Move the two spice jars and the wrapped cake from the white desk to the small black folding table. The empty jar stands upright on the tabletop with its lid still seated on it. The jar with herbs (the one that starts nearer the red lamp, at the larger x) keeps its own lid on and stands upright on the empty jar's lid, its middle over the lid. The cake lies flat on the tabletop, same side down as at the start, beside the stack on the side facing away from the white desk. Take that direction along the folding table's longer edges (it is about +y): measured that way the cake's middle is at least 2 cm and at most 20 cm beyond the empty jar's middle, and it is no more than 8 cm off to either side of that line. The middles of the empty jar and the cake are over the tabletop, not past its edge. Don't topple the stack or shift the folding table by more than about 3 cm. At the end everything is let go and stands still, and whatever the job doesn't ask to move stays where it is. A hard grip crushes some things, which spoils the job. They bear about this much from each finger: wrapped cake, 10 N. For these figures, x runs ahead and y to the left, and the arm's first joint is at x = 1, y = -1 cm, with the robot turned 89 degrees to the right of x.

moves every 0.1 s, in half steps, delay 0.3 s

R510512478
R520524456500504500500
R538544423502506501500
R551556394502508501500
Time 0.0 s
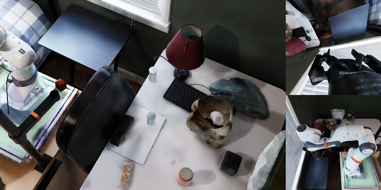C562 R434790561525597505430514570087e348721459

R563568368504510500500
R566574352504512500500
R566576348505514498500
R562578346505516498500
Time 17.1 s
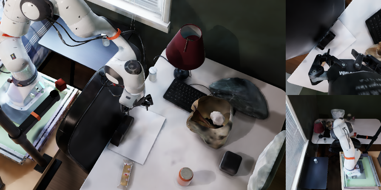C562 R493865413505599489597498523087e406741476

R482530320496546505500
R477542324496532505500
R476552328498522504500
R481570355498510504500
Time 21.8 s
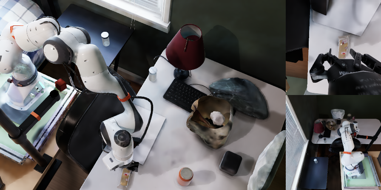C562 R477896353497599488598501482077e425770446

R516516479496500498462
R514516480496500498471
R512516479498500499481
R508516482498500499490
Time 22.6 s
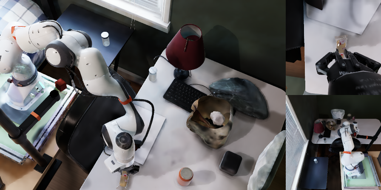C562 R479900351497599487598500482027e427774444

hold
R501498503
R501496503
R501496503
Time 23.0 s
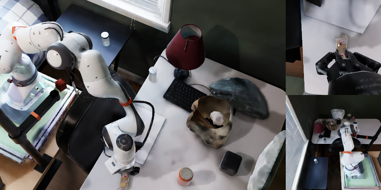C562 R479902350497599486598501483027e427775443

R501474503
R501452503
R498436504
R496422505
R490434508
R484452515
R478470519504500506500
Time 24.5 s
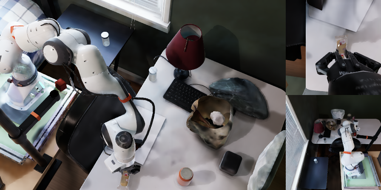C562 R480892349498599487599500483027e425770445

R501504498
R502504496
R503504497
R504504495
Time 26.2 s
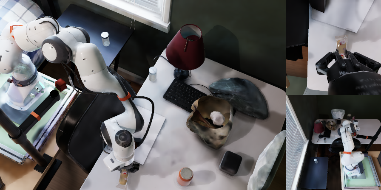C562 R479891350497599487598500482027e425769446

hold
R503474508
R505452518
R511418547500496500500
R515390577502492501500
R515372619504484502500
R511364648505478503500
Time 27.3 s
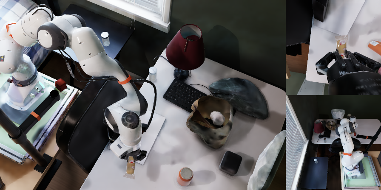C562 R488872361499598482600499491027e420757456

R474408691510462502500
R471416692512460503500
R465424695512458503500
R461432695512456503500
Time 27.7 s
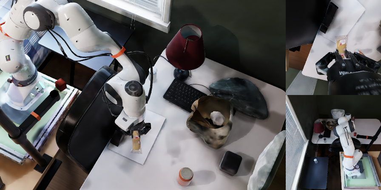C562 R492855384502598481600500509027e409743467

R454442697513454501500
R450448699514452502500
R443458701514450504500
R439464699514450504500
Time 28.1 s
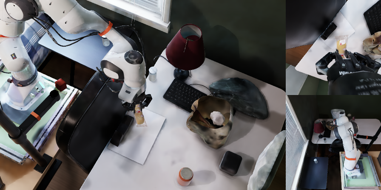C562 R494843410505598481595501530027e394732472

R435472699512448503500
R431478697511446505500
R424486694511446505500
R419492690508446506500
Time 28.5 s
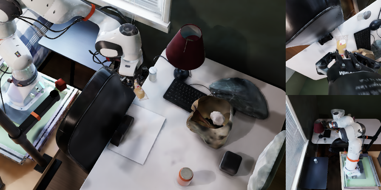C562 R492835437509598483585501553027e378725467

R409500683506446505500
R403506678506446507500
R395516672504448506500
R391522665504448506500
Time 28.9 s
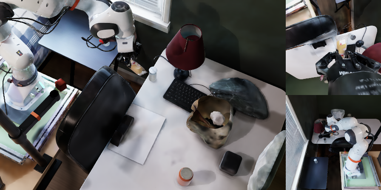C562 R486832466513599488568500574027e369723462

R388532658502448505500
R385540654503446503500
R384552647503448503500
R380560641503448503500
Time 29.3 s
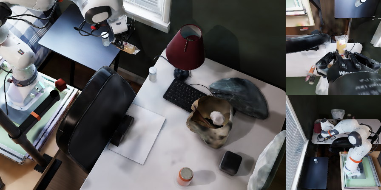C562 R475833493514599492547501588027e364722460

R381570634503448503500
R382576628503450503500
R384588623500452504500
R387600617500454504500
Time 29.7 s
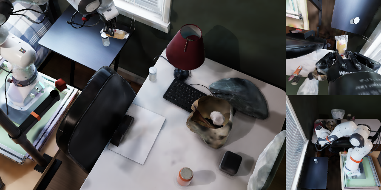C562 R461839517515599496524500597027e362722461

R392612615499458506500
R394620612499462506500
R400630606499464506500
R407636602497468505500
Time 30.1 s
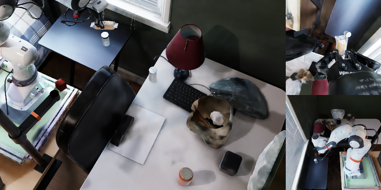C562 R445850537517599500502500600027e364722468

R413646594497474505500
R421650591496480505500
R432658585497488503500
R440664582497494503500
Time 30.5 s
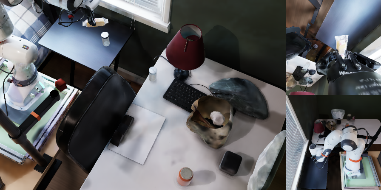C562 R430867554515599504485499599027e368725485

R452670570
R460674559
R476660542
R487644529
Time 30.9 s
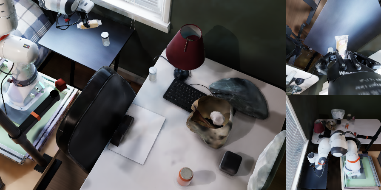C562 R419887567513599505478499597027e372734506

R497610516
R500580509
R503546503
R502522501
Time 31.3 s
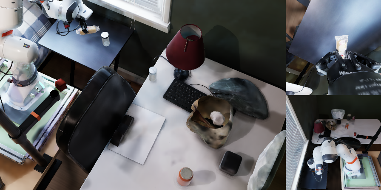C562 R414910574513599504477499597027e376749524

R501506498
R500500496
R497500492
R495500491
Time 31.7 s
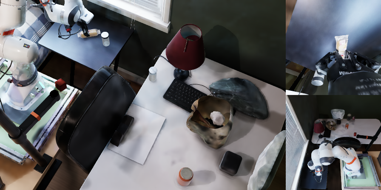C562 R414917575513599504477500597027e377756529

R495500491
R495500491
R496500489
R498500490
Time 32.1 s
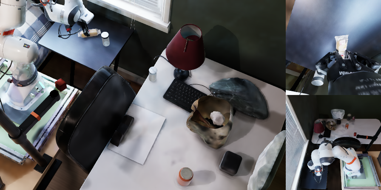C562 R415917576513599504479499598027e377756529

R501500494
R503498495
R503498497
R503498499
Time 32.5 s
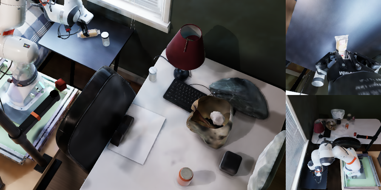C562 R414918575513599503479499598027e377756530

hold
hold
hold
R500498500500500500535
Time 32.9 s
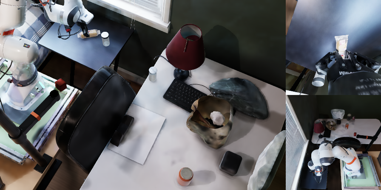C562 R414918574513599503478500598027e377756530

R500498500500500500535
R500498500500500500532
R500498500500500500523
R500498500500500500514
R500498500500500500505
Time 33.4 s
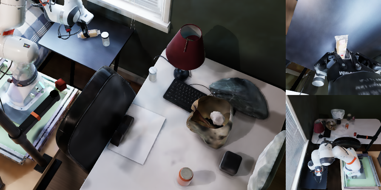C562 R414918574513599503478500598043e376756530

hold
hold
hold
hold
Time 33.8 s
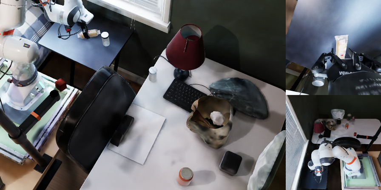C562 R414918575513599503478500598061e376756529

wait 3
R501474498
R503450495
R514412484
R523384473
R547368451498504499500
R568362430499506497500
R588378409499508497526
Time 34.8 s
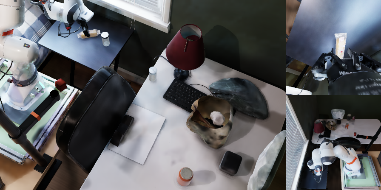C562 R416911574514599503479500598061e375751526

R600394397500510496526
R611416388500512496523
R618432387500512496514
R624446388500514496505
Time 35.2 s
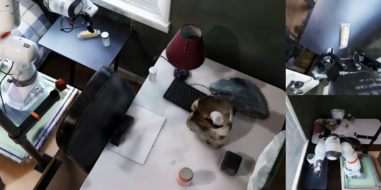C562 R427893566515599502483500599069e374739513

R628454389501514494500
R631460388501514494500
R632464389499514493500
R634466390499514493500
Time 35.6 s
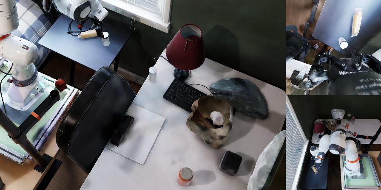C562 R445883549518598501492500600087e377732501

R639468394499514493500
R644472397499514493500
R646476398501514494500
R650482395500512496500
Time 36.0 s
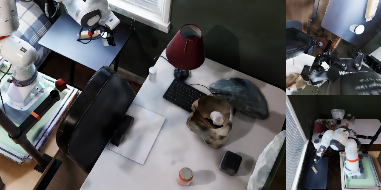C562 R461878533520598500499500600087e381731495

R650490393498512495500
R648498394497510497500
R645504395497508497500
R626512399
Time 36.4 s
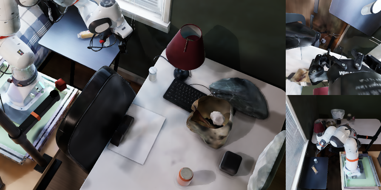C562 R482872514524597499508499600087e386732490

R607518402
R581532425
R562542447
R544538476
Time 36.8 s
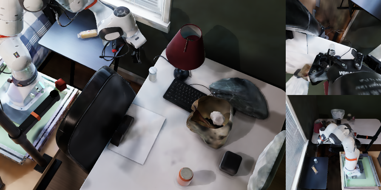C562 R499869497526597497513500599087e394735487

R534530494
R530520503
R527514504
R523512497
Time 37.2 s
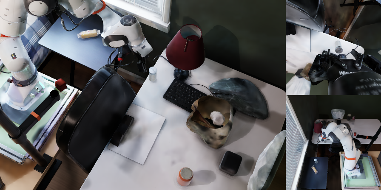C562 R505873488525597496513500599087e399738485

R516510494
R509506495
R505502498
R501498503
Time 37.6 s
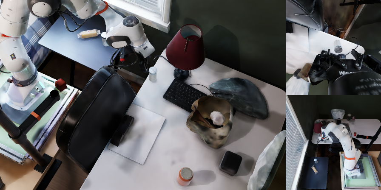C562 R507874488525597497512500599087e402740485

R498496504
R497496501
R496496500
R496498500
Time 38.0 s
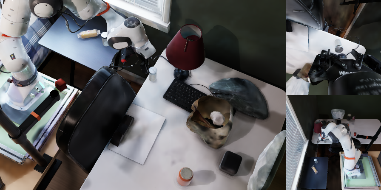C562 R509875488525597497512500599087e403741485

R496498500
R496498500
R496498500
R496498500
R496498500
R496498500
R494498499
R494498499
R496498500
R496496500
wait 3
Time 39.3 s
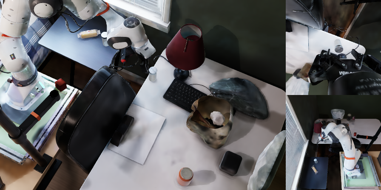C562 R508875488525597497512500599087e403740485

hold
hold
hold
hold
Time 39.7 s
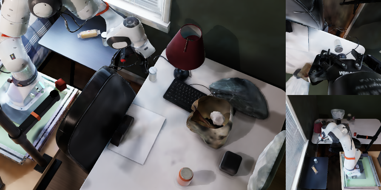C562 R508875488525597497512500599087e403740485

R511518496
R517536497
R527562495
R536584494
R542592495
R546594495
R544578496
R540564499
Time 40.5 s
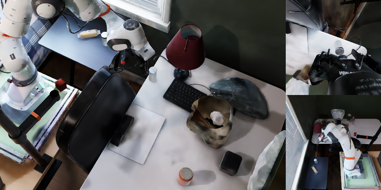C562 R508879487525597496513500599087e405742486

R534544502
R529528504
R524518505
R522514504
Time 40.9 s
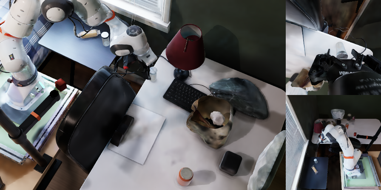C562 R511890486525597495513501599087e412749488

R519512502
R515514500
R511512501
R506508501
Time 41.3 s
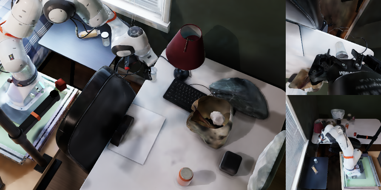C562 R513891487526597496513501599087e413751488

R501502503
hold
R497496501
R496496500
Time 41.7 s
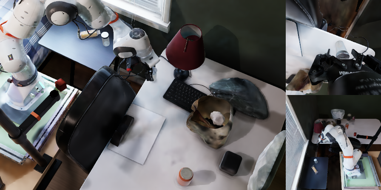C562 R514893486526597497513500599087e415753487

R496496500
R496496500
R496496500
R496496500
R496496500
R496496500
R496496500
R496496500
R496498500
R494498499
R494500499
R494500499
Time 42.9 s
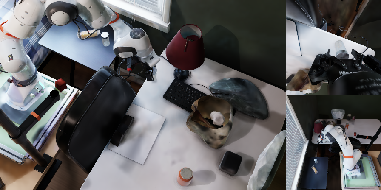C562 R515893487526597497512500599087e415753487

R496500498
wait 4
R500500500500500500460
R500500500500500500460
R500500500500500500460
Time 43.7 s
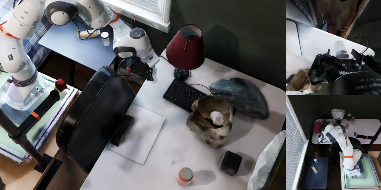C562 R514893487525597497512500599087e415753487

R500500500500500500460
R500500500500500500460
R500500500500500500463
R500500500500500500473
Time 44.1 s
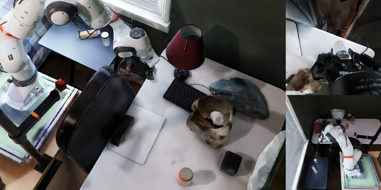C562 R514893487525597497512500599061e415753487

R500500500500500500476
R500500500500500500476
R500500500500500500476
hold
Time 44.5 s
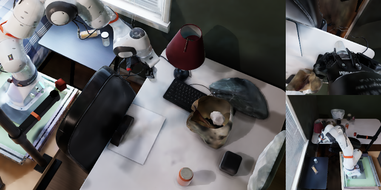C562 R514893487525597497512500599044e414752487

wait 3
R495478502
R488454503
R475420515500496500490
R466392526500492500490
R444388560500482500490
R423394586500472500490
R400426608500462500490
R386454615498456499490
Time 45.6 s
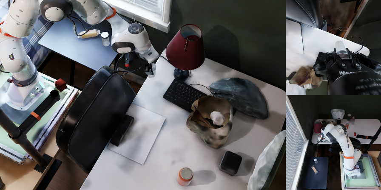C562 R512884489525597498511500599044e409747487

R377478613498452499490
R380488612499450497490
R386490608498448495490
R392490606499446493490
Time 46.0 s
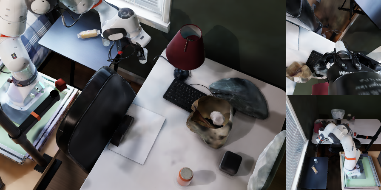C562 R498873506524597503493499600044e397737487

R395490608499446493490
R394488612502446492490
R394490614502450492490
R394490616502452492490
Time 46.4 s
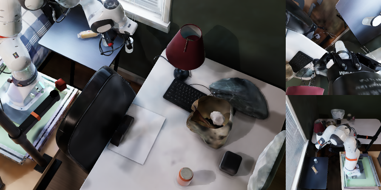C562 R479873524521597508468499595044e389732488

R396496615502458492490
R398500616503462493490
R413512603503474493490
R427522592503486493490
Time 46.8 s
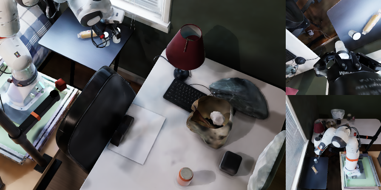C562 R461874541518597513446499584044e383730489

R456532566503496495490
R481542546503500495490
R504536528503502495490
R518526519503502493490
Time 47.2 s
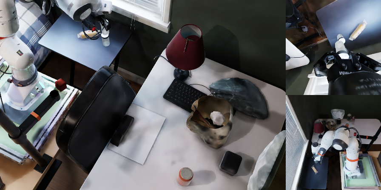C562 R445876555517597515434499576044e379730493

R523514517505502494490
R522504519505500494490
R521502521504500495490
R519500520504500495490
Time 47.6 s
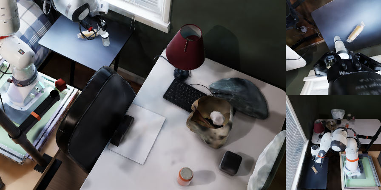C562 R442880558517597515434500576044e380732497

R518502517
R515504511
R510504507
R505504503
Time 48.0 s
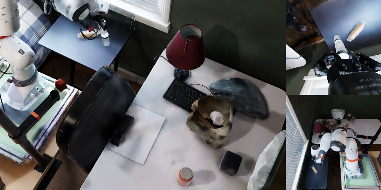C562 R442880559518597516434500575043e380732497

hold
hold
R497498501
R497496501
